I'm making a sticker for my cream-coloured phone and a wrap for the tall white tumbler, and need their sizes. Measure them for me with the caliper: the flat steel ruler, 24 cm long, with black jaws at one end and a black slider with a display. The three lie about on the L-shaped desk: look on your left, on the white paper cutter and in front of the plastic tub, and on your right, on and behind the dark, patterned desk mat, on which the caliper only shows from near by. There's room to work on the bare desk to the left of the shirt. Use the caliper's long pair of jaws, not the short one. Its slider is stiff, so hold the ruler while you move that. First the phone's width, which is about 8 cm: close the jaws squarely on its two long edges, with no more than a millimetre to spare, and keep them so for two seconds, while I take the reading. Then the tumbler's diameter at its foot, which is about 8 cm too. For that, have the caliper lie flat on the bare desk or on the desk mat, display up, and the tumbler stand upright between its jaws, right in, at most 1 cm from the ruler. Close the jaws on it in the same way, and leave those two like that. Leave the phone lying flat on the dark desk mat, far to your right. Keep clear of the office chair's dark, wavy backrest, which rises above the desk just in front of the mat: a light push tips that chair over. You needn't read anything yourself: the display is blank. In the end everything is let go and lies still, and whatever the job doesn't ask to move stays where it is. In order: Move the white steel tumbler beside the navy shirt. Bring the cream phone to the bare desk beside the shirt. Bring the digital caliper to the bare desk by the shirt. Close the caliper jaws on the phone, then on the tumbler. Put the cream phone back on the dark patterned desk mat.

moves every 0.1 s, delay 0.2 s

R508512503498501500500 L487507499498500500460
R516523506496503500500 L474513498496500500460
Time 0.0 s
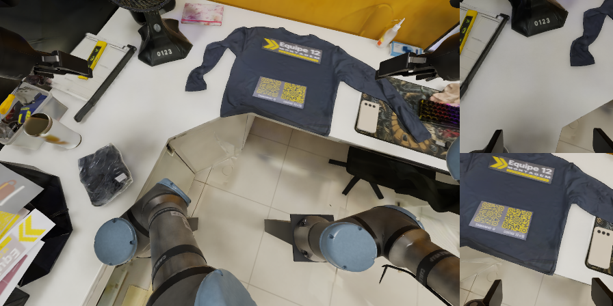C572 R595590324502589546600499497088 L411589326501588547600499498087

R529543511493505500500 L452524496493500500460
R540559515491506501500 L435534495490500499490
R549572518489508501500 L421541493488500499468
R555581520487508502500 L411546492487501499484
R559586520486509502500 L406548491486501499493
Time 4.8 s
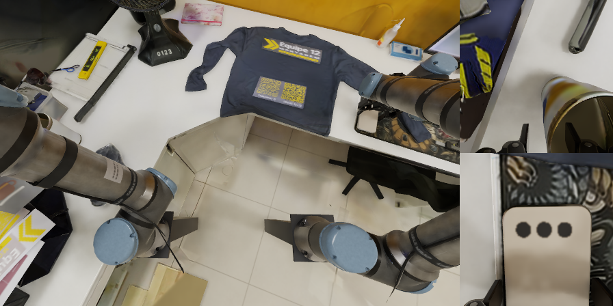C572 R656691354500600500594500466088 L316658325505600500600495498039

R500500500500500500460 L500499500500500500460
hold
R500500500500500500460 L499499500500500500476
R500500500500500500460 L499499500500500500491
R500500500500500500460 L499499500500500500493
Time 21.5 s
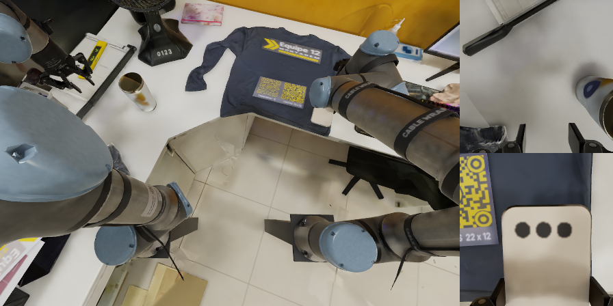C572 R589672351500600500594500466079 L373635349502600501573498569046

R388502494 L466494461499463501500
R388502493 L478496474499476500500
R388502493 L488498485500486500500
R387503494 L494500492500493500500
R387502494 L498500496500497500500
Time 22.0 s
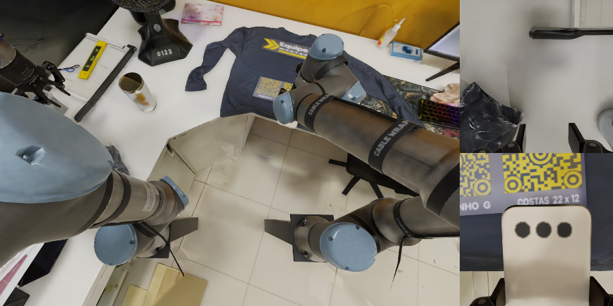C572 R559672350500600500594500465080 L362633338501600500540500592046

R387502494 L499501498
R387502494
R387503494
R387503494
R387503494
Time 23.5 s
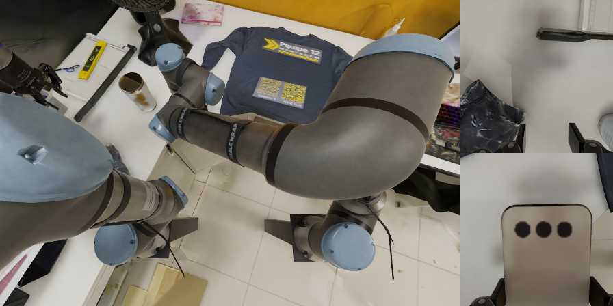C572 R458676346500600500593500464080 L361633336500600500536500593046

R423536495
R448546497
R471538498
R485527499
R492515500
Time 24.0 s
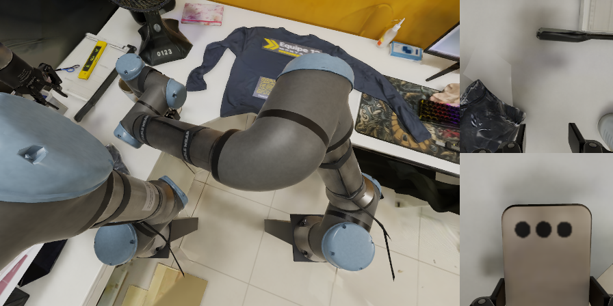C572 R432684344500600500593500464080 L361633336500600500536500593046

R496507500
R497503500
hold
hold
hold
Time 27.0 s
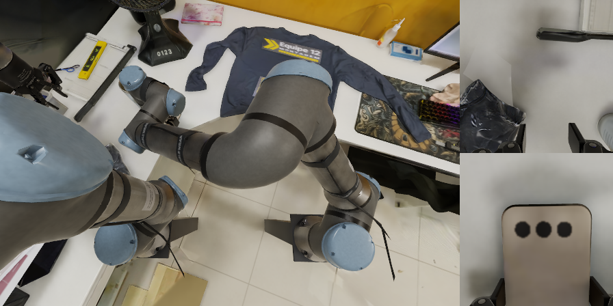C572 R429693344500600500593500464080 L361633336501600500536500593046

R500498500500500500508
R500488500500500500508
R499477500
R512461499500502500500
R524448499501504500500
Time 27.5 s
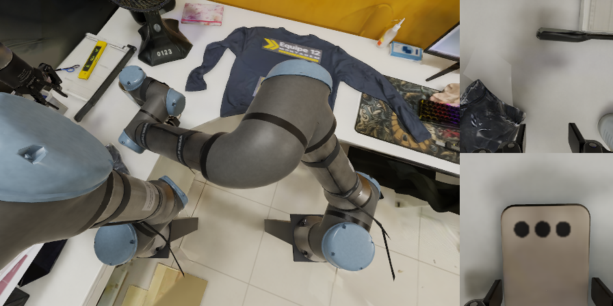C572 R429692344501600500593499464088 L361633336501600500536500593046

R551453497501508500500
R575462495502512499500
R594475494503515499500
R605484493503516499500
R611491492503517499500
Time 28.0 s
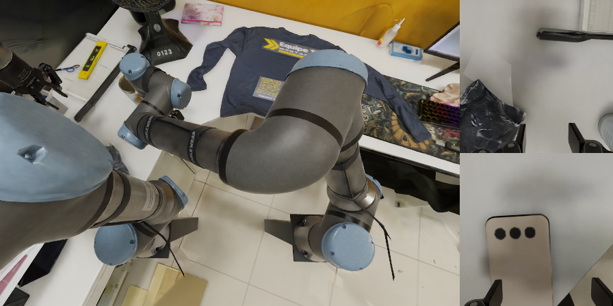C572 R439680343501600501591500458088 L361633336501600500536500593046

R614495492503518499500
R615497491503518498500
R616497491503518498500
R616498491503518498500
R616498491503518498500
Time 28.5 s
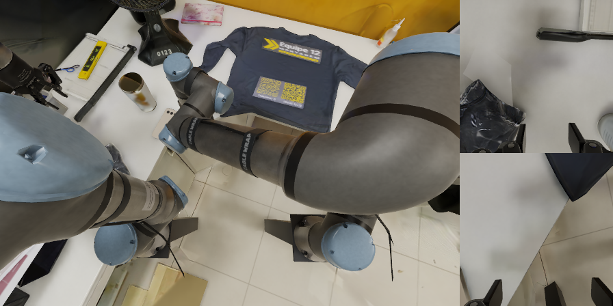C572 R476676341503600504581500441088 L361633336501600500536500593046

R616498491503518498500
R616498491503518497500
R616498491503518497500
R616498491503518497500
R616498491503518497500
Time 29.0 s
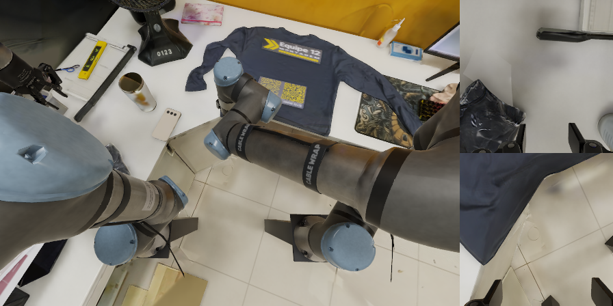C572 R507675338506600506570500428088 L361633336501600500536500593046

R616498491502518497500
R615498491502518497500
R615498491502518497500
R615498491502518497500
R616498491502518497500
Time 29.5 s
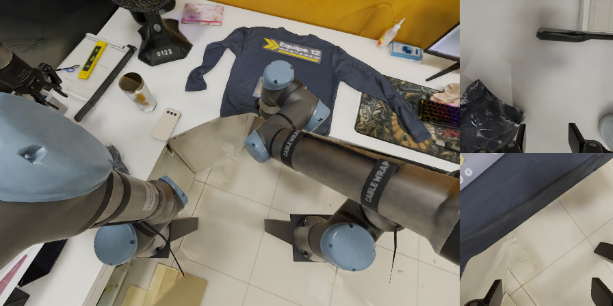C572 R542675336510599506555500416088 L361633336501600500536500593046

R616498491502518497500
R616498490502518497500
R616498490502518497500
R616498490501518497500
R616498490501518497500
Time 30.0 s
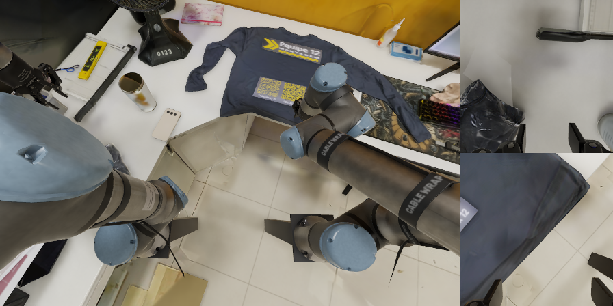C572 R577674333515599506538500407088 L361633336501600500536500593046

R616498490501518496500
R616498490501518496500
R616498491501518496500
R616498491501518496500
R616498491500518496500
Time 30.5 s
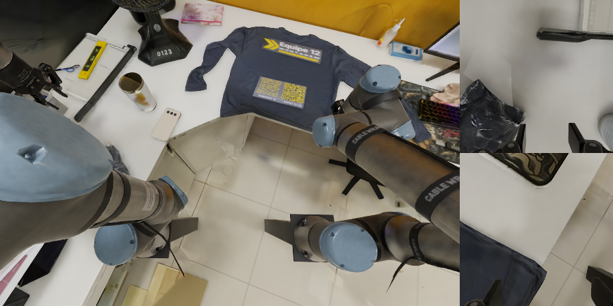C572 R611673330519598504519500402088 L361633336501600500536500593046

R616498491500518496500
R616498491500517497500
R617498491500517497500
R617498491500517497500
R617498491500518496500
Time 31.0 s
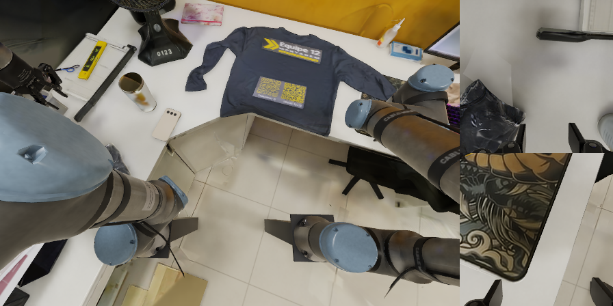C572 R649673327523597500499500400088 L361633336501600500536500593046

R617498490500518496500
R617499490499518496500
R617499490499518496500
R615499490499518497500
R614499490499518497500
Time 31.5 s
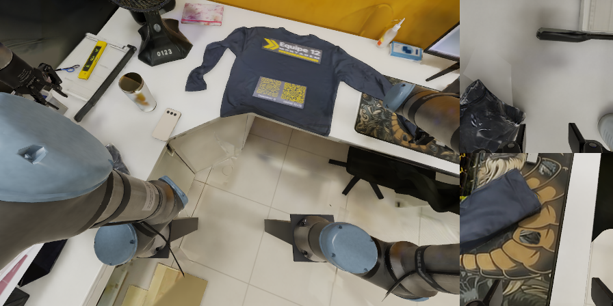C572 R681672325526596496482500402088 L361633336501600500536500593046

R602499491499516497500
R590500492499514497500
R564500494499509498500
R541501496499506499500
R523501498499503499500
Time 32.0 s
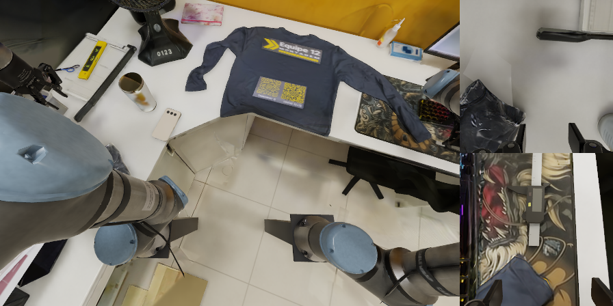C572 R715671322528595489464500407088 L361633336501600500536500593046

R511501499
R505501499
R503501500
hold
hold
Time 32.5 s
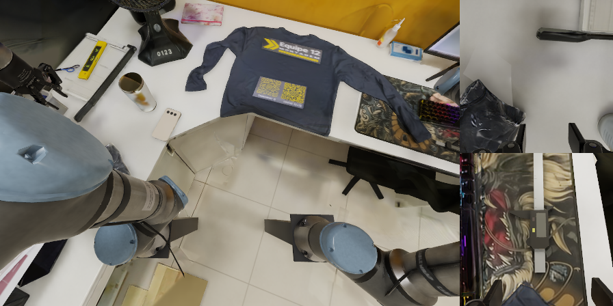C572 R720671321529595488461500408088 L361633336501600500536500593046

hold
hold
hold
R510506496500500501460
R522511492500500501460
R539521486501500500460
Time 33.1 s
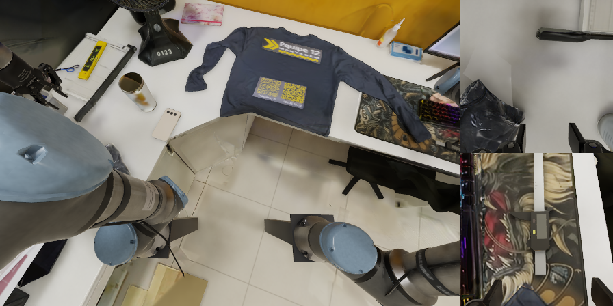C572 R721671321529595488461500408088 L361633336501600500536500593046

R553528482
R548537484501500500468
R540543486501500500482
R526539491
R515534495
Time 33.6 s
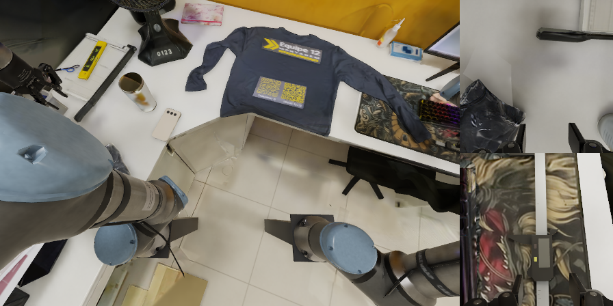C572 R733679317528595488461500408047 L361633336501600500536500593046

R508523497
R504514499
R502507500
R501504500
hold
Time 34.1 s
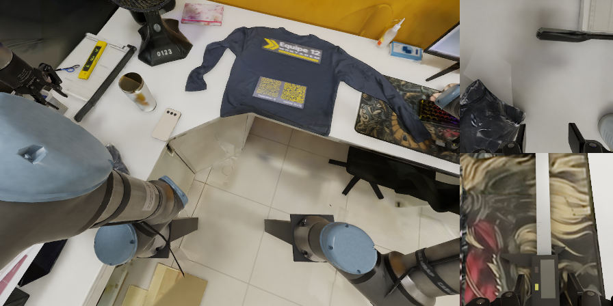C572 R737687316528595488461500408046 L361633336501600500536500593046

hold
hold
hold
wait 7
R500499500500500500460
R500499500500500500460
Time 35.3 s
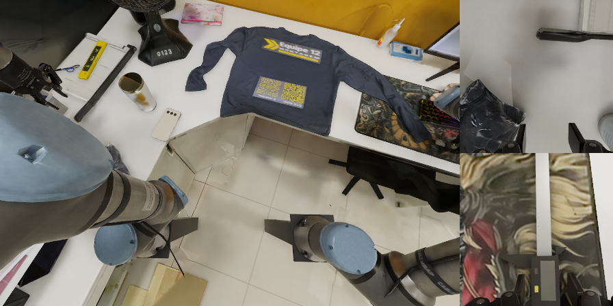C572 R737688316528595489461500408046 L361633336501600500536500593046

R500500500500500500460
hold
R500500500500500500463
R500500500500500500472
R500500500500500500472
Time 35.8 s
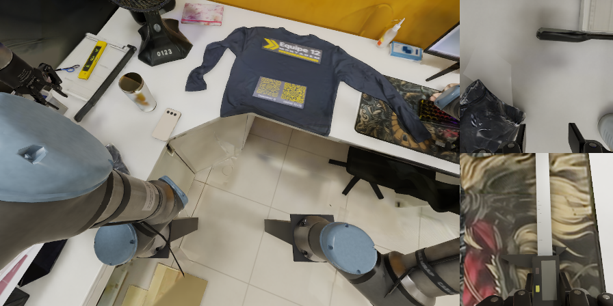C572 R737688316528595489461500408029 L361633336501600500536500593046

R500500500500500500472
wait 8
R500489500
R500479500
R497457501
R494438502500499500490
R470435506500490500490
R447438510500481500490
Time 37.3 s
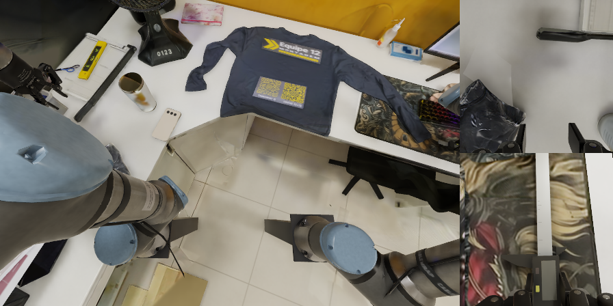C572 R736683316528595489461500408028 L361633336501600500536500593046

R423456514500472500490
R405473516499467500490
R396487518500464500490
R390495519500463500490
R388500519500462500490
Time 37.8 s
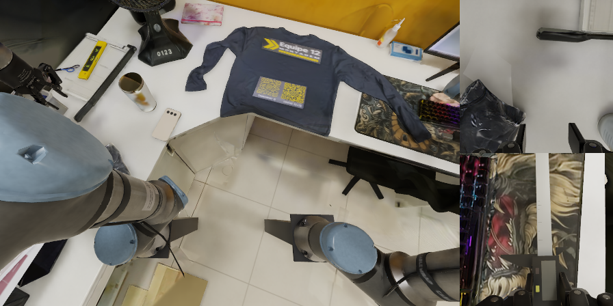C572 R720667319530595494480500402028 L361633336501600500536500593046

R387502519500462500490
R387503519500462500490
R386504519500462500490
R386504519500462500490
R386504519500462500490
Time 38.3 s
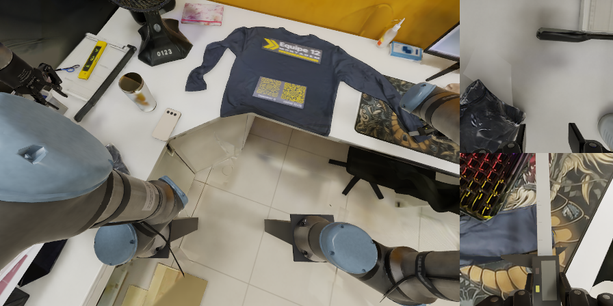C572 R684666326530595507523500403028 L361633336501600500536500593046

R386504519500462500490
R387504519500462500490
R387504518500462500490
R387504518500462500490
R386504518500462500490
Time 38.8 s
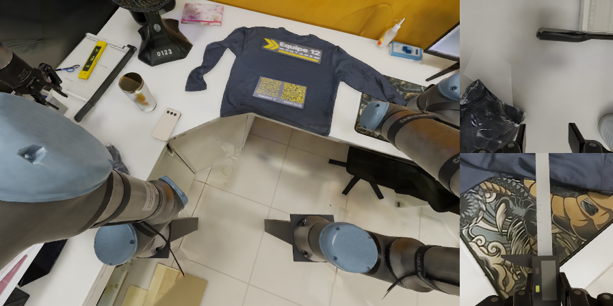C572 R653667332525595517556500417028 L361633336501600500536500593046

R386504518500462500490
R386504518500462500490
R386504518500462500490
R386504518500462500490
R385504518500462500490
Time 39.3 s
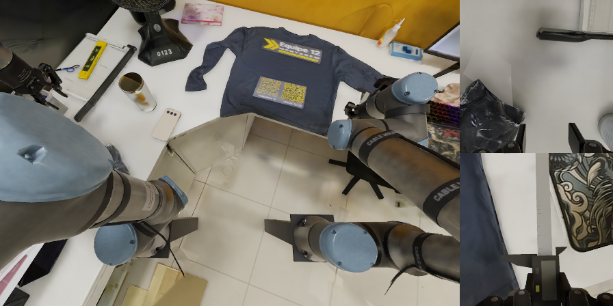C572 R619668339517595526583500445028 L361633336501600500536500593046

R385504518500462500490
R385504518500462500490
R385505518500462500490
R385504518500462500490
R385504518500463500490
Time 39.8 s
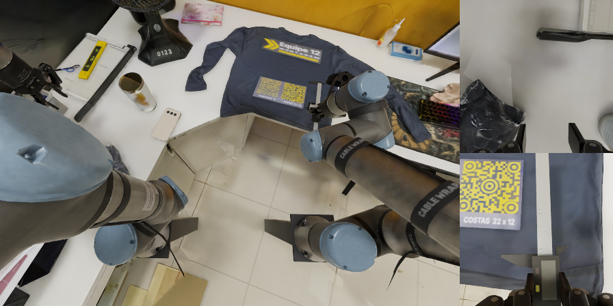C572 R585669345505595530598500481028 L361633336501600500536500593046

R385504518500463500490
R385504518500462500490 L511500507501500502500
R385504518500462500490 L522500514501500504500
R385504518500462500490 L541501527503500507500
R385504518500462500490 L556501536503500509500
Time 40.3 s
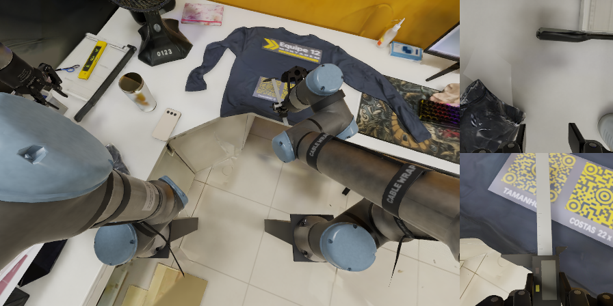C572 R551670351494595530598500520028 L362633336500600500536500593046

R385504518500462500490 L568501545504500511500
R385504518500462500490 L577501550505500513500
R385505518500462500490 L582501553506500514500
R386505518500462500490 L585502554506500514500
R386506518500462500490 L585503554506500514500
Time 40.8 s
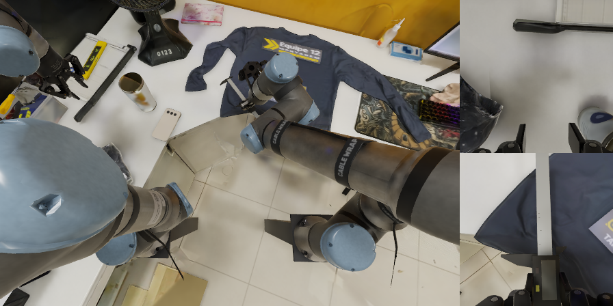C572 R513670358481595525580500560028 L380633349489599504536500593046

R386507518500462500490 L583503553505500514500
R390516517500463499490 L574502548505500512500
R395525516500463499490 L565501542504500511500
R421538511500472499490 L546501530503500507500
R447549507500481500490 L530501519502500505500
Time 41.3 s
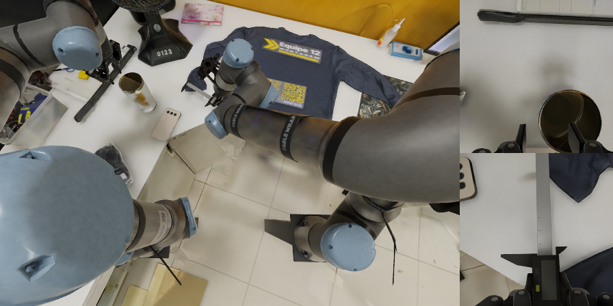C572 R479672364473595516551500586028 L404634364475596509536501593046

R470542503500489500490 L517500511
R484531501500494500490 L508500506
R492519500 L504500504
R496510500 L502500502
R498505500
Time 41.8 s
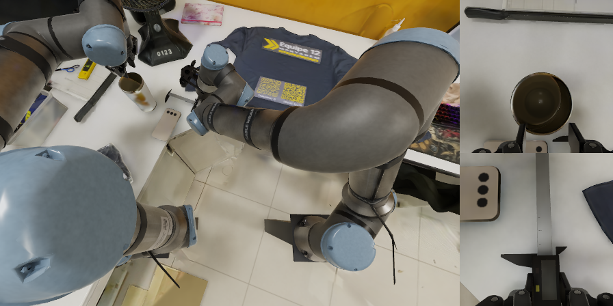C572 R467683366472595512537500593028 L411634368471595510536501593046

R499503500
R499502500
hold
hold
hold
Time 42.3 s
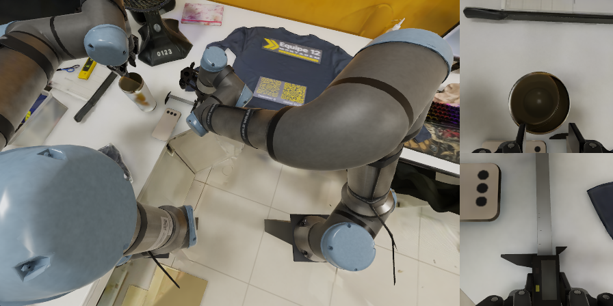C572 R466685366472595511536500593028 L412634369471595511536500593046

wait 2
R500505500
R500512500
R500513500
R501514499
R501511499
R502507499
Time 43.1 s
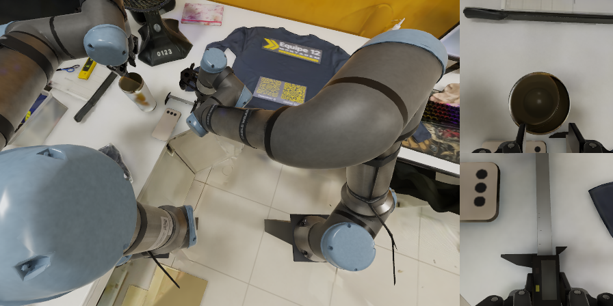C572 R466686366471595511536500593028 L412634369471595511536500593046

R501505499
R501503499
R501502499
R501502499
R501502499
